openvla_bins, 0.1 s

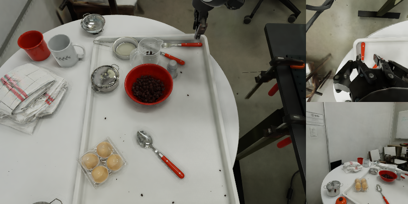R 161 -259 758, 1 45 89, 0 89 -45, 42. Camera 645, 0 -45 -89

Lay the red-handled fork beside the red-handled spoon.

128 129 129 128 128 128 127
